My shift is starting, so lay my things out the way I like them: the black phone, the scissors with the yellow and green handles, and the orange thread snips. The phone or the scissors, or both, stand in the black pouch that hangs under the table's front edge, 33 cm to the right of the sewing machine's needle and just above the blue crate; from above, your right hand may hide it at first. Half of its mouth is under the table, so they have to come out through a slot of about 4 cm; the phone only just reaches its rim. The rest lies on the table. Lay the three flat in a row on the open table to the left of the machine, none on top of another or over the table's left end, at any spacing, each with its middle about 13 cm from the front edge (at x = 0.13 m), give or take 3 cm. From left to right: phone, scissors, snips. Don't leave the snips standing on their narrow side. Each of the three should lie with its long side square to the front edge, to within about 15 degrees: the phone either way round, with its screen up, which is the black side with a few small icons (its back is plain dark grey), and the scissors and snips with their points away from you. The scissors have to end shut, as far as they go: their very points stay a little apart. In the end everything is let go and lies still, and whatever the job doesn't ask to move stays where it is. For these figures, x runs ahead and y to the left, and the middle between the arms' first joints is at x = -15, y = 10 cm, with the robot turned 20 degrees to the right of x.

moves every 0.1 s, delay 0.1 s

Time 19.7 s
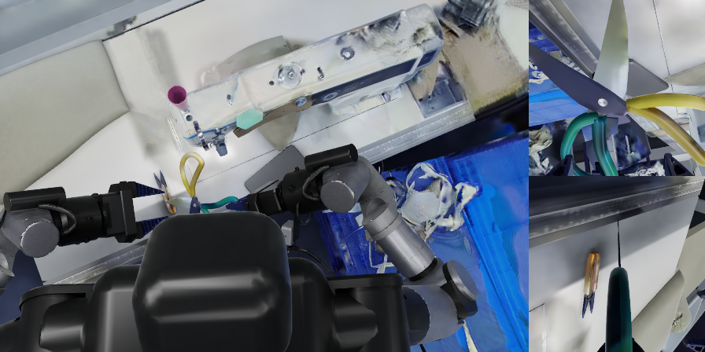C582 R468770265421559481450421464009e568731225 L438768268568571520484487598052e359703197

R477503499494504501491 L502497499499496498500
R485501500497502501491 L501498499500497499500
R488500500498502501491
R488501500497502501491
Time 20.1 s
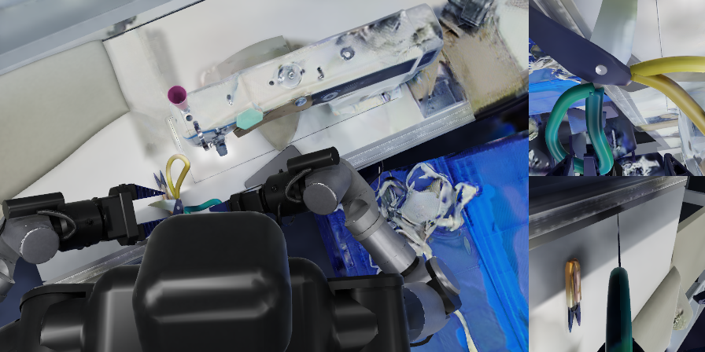C582 R462771265420557481449419471009e563734225 L439767267568570522480489597052e360703195

R487501499497502501491
R490501500
R492500500499501501491
R493500500
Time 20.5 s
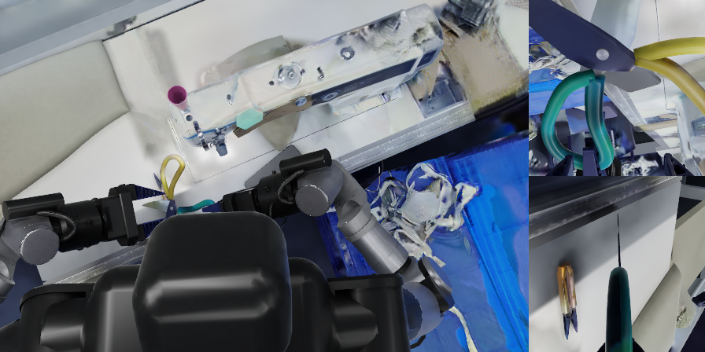C582 R457772264419555481449417475009e560735225 L439767267568570523480488597052e360703194

R493500500499501500492
R492500500498501500491
R492499500499501501492
R496500500
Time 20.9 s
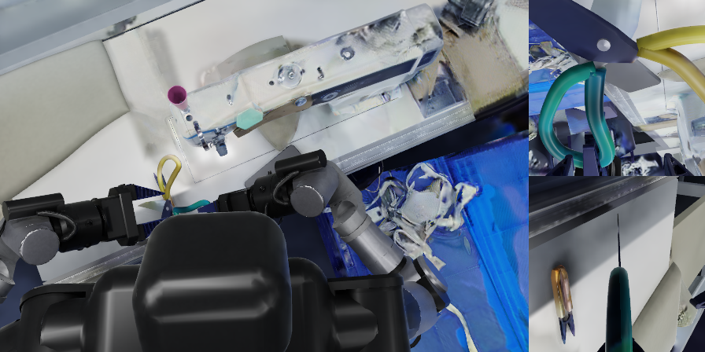C582 R455772264419555481449417478009e559736225 L439767267568570523480488597052e360703194

R498499500
hold
hold
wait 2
L499502501497497499540
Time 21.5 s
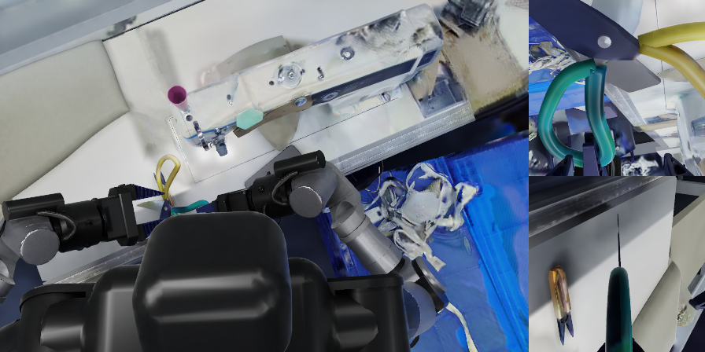C582 R455772264418555481449417478009e558736225 L439767267568570523480488597052e360703194

L498503502495493498540
L498505503493489497531
L497507502492487496512
L497508502491486496500
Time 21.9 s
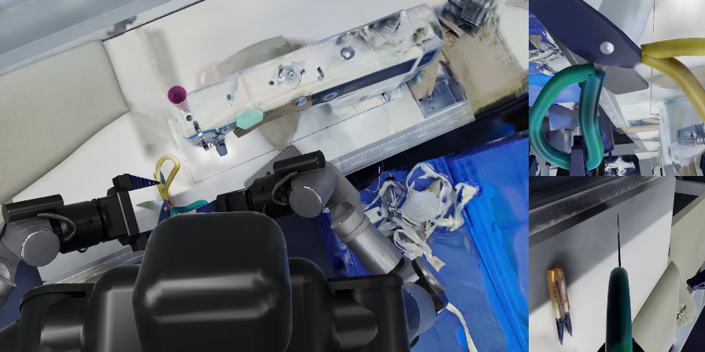C582 R455772264418555481449417478009e558736225 L438768269568569526466497594096e361704192

L497508502491485496500
L499508503491486496500
L500510502491486496500
L506512504495492498500
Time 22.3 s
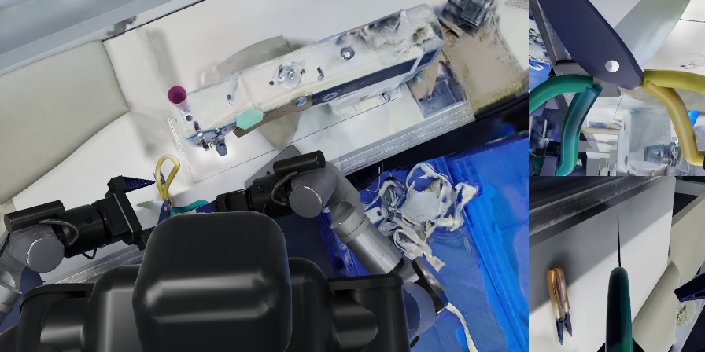C582 R455772264418555481449417478009e558736225 L437772271565569532447511584097e364707189

L510513503498497499500
L510510505
L508508503
L505505502
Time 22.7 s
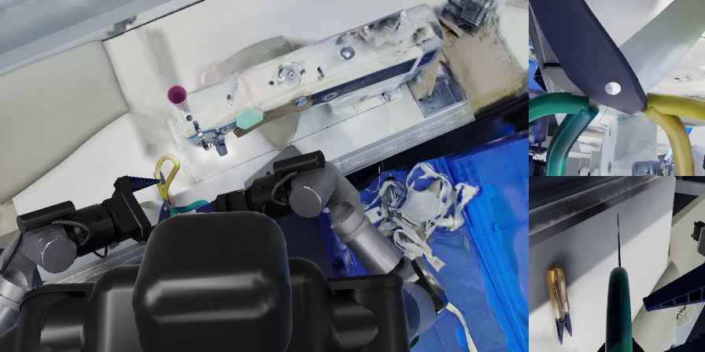C582 R455772264418555481449417478009e558736225 L440776272565569533445512582097e366711190

L505505501
L505505501
L505505501
L504505501
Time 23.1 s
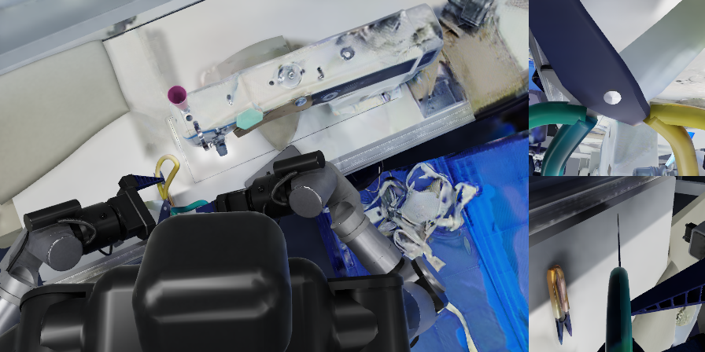C582 R455772264418555481449417478009e558736225 L442777273565569533445513582097e367713191

L504505501
L505504501
L503503501
L501502500
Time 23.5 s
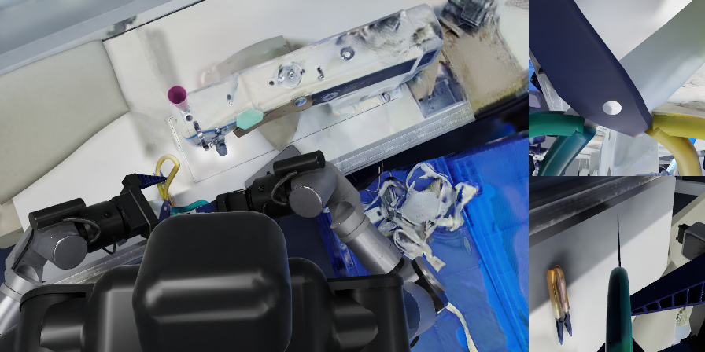C582 R455772264418555481449417478009e558736225 L443779274565569533445513582097e368715191

L501501499
hold
hold
L502500498501503500460
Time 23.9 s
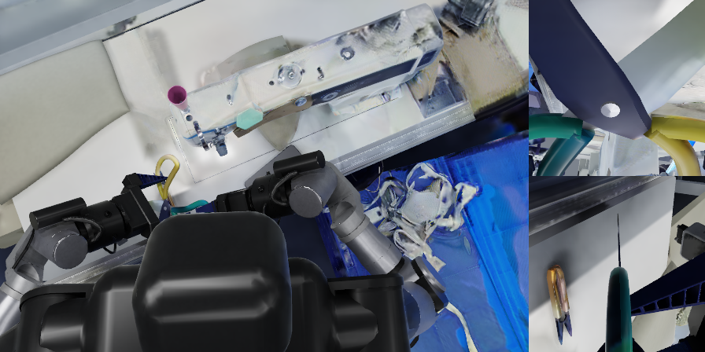C582 R455772264418555481449417478009e558736225 L443779273565569533445513582097e368715192

L504499497503507501460
L504499496506510503460
L505498496508512503460
L505497497508513503460
